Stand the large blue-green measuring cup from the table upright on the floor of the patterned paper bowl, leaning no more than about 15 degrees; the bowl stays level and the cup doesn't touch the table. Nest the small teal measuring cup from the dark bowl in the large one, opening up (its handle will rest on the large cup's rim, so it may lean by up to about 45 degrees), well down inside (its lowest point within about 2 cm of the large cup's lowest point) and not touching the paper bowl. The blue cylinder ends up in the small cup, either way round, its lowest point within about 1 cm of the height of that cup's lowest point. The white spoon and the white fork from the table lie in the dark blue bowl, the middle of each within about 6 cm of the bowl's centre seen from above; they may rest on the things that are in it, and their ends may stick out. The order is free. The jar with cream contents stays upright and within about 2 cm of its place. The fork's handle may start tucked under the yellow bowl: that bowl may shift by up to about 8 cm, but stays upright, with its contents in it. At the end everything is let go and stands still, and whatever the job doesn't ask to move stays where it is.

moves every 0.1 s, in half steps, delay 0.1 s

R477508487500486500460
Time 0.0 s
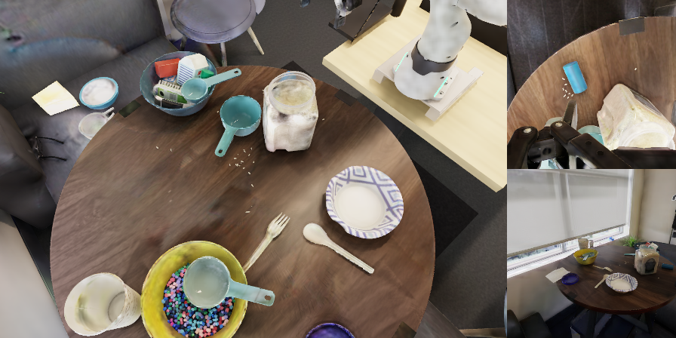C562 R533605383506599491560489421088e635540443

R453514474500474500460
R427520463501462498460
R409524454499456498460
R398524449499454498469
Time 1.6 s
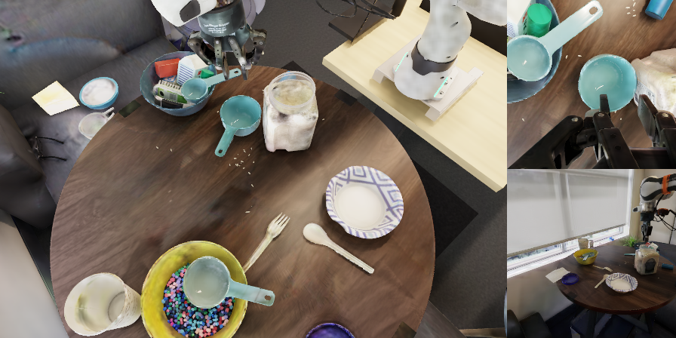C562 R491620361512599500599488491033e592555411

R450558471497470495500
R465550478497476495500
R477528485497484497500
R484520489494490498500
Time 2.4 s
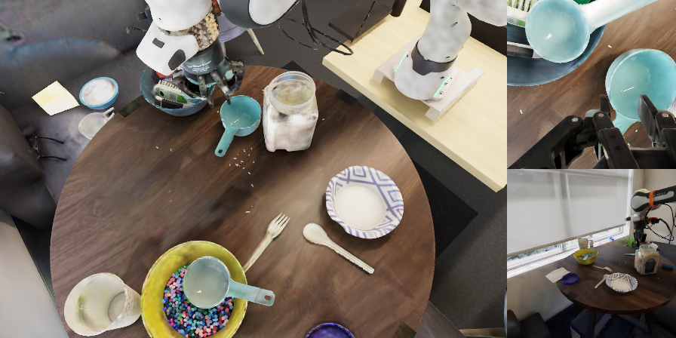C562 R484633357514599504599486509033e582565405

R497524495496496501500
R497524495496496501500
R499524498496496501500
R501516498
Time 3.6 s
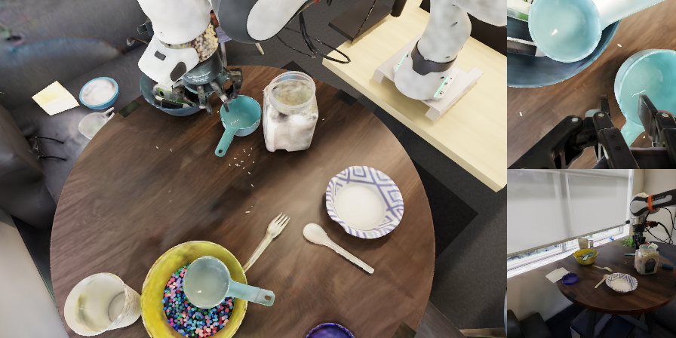C562 R482638356513599503598486512033e582565405

R506494500
R507494498
R504496499
hold
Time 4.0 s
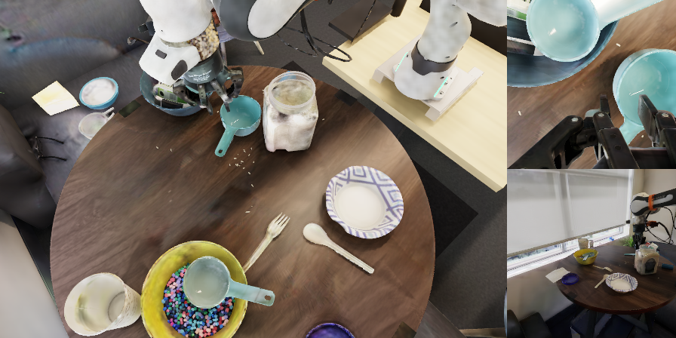C562 R483638356514599502598486512033e582565405

hold
hold
hold
hold
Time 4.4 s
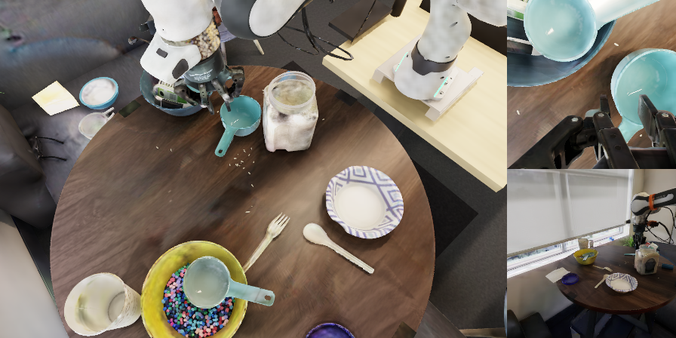C562 R483638356514599502598486512033e582564406

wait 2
R498514501
R497524503
R498532506
R498534508
R498524506
R499520504
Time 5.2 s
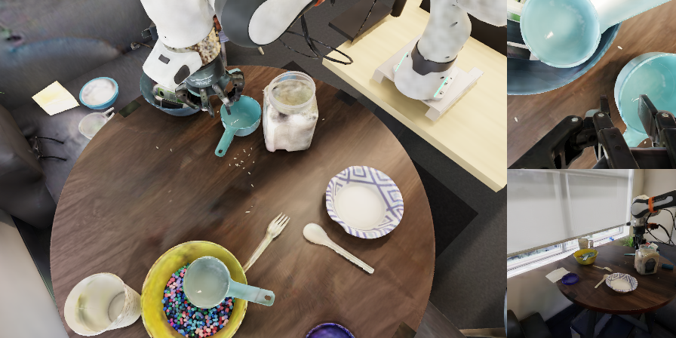C562 R483642357514599502598486512033e582564406

R499518502
R500520500
R500520500
R500520500
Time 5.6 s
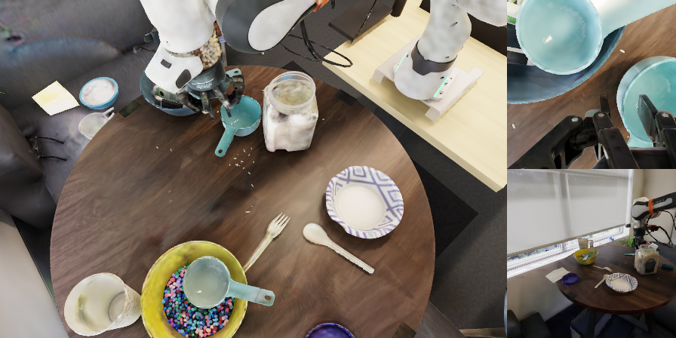C562 R483645357514599502598486511033e582564406

R501514498
R501508498
R501504498
hold
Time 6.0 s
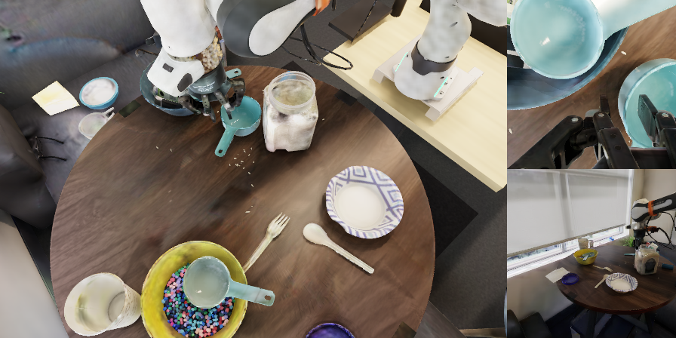C562 R483646357514599502598486511033e582564406

hold
hold
R499500498501500498468
R499500498501500498468
R498500499501500498472
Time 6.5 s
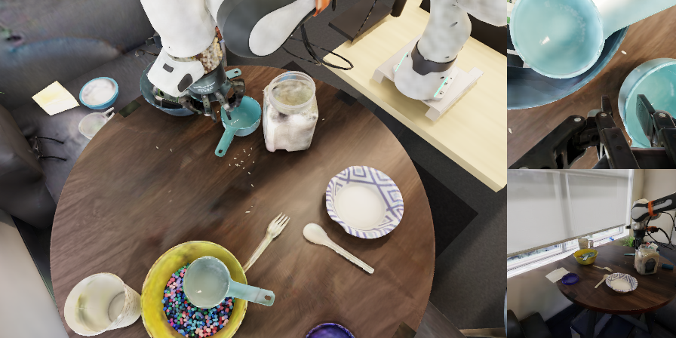C562 R483647357514599502598486512024e582564406

R498500499501500498482
R498500499501500498493
hold
hold
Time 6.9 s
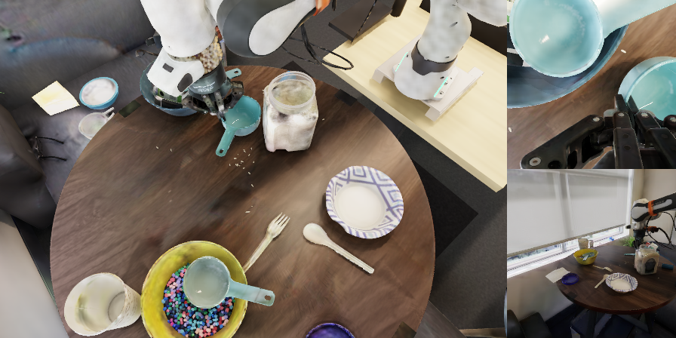C562 R484646357514599501598486512004e582564406

hold
hold
hold
hold
hold
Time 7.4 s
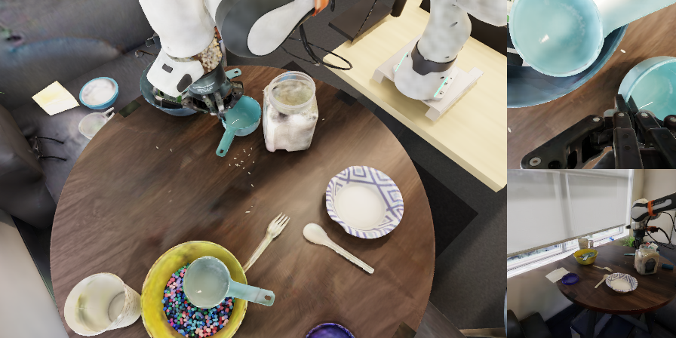C562 R484646357515599502598485512004e582565405

hold
hold
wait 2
R480468488
R463434475
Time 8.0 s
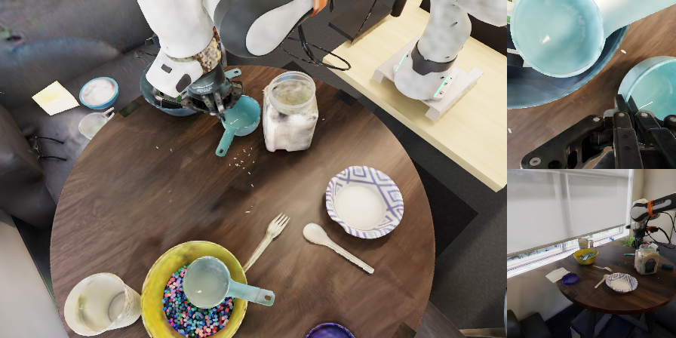C562 R483646357515599502598485511004e581566405

R464422452499506502497
R469422431499514502497
R491446414499524502497
R507466402500532500497
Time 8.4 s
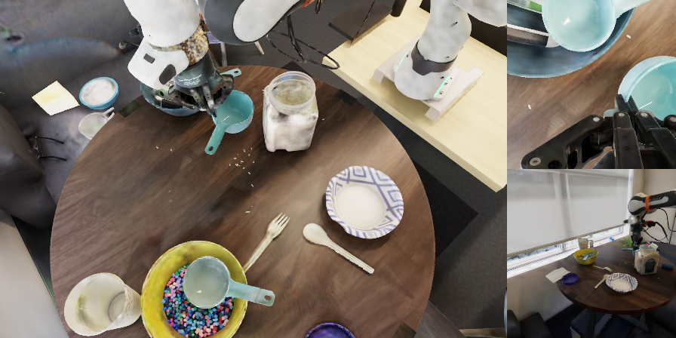C562 R479637352515599501598485509004e577571403

R518480399500536500497
R524482399502538501497
R528480400502538501497
R531476403502540501497
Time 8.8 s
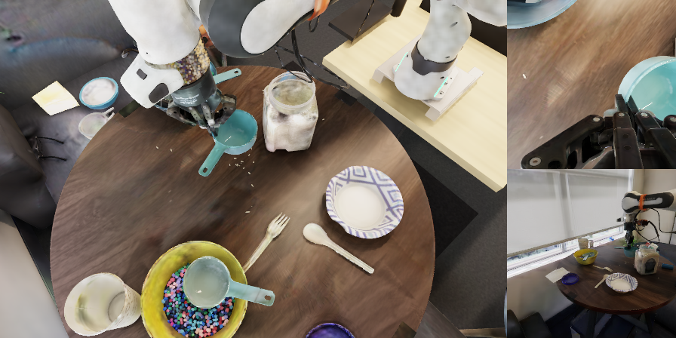C562 R482635338516599498599484495004e574579398

R537476405501540502497
R541476408501542502497
R551476415501544502497
R561474422502546501497
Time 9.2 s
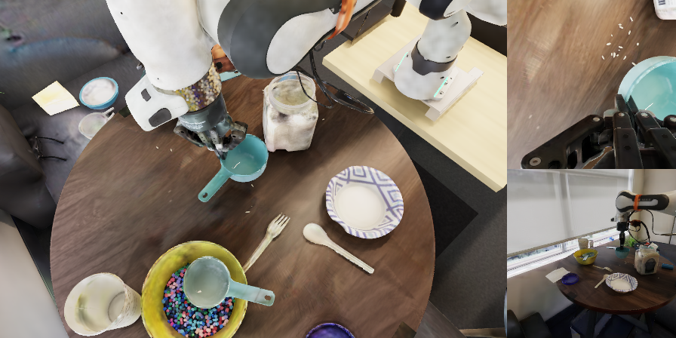C562 R487633324515599496596484477004e574584393

R572474435502548501497
R580472446499548502497
R593472464500550500497
R607472482501550498497
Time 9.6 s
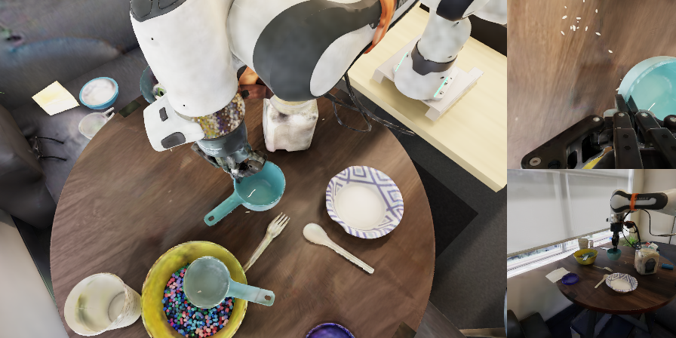C562 R495632312513599493589485458004e579580389

R616474501501548498497
R623478514501546498497
R625482527501544498497
R630486534501544498497
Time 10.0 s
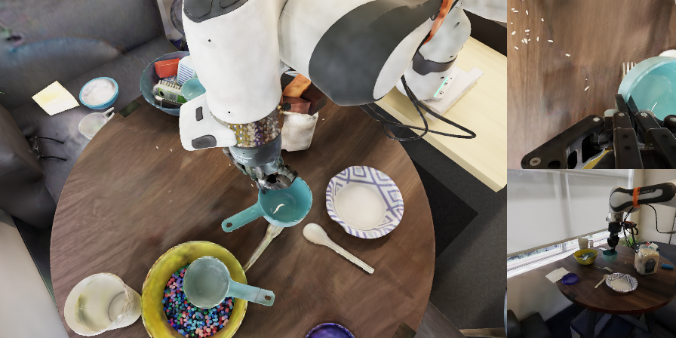C562 R508629307512599490579485440004e590568392

R628490540501542498497
R627492544500542500497
R626492546500540500497
R624492545499540502497
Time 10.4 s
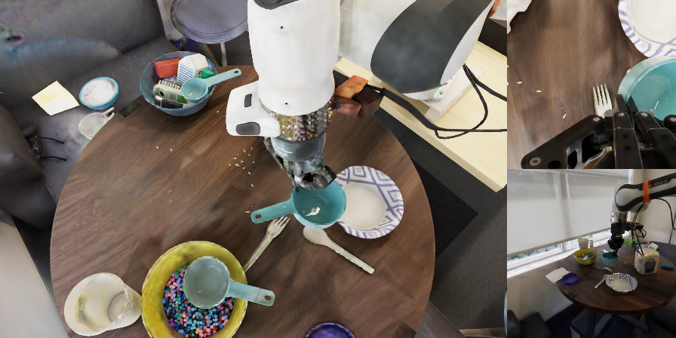C562 R523628307512599488566483427004e601556398

R623496549501538502497
R621498549501538504497
R611514554501538504497
R604528558501536504497
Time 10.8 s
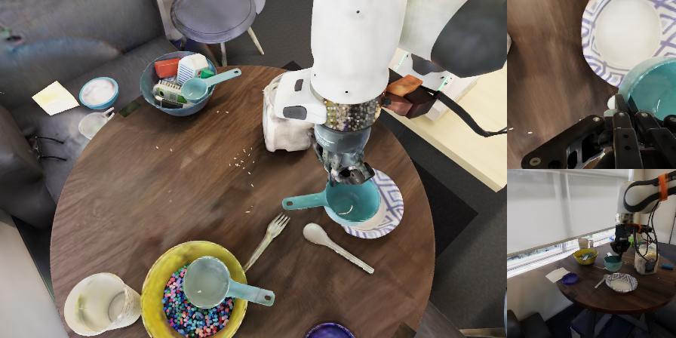C562 R538628309511598486552483416004e610548407

R581548558501528504497
R561556555500522506497
R543550545500516506497
R530544535500510506497
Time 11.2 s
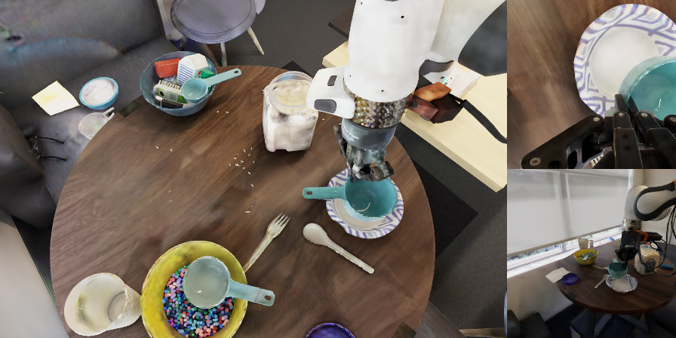C562 R547634314509599485541483410004e616545414

R523534527500506506497
R519528522500506506497
R518522518500504506497
R517512515498504506497
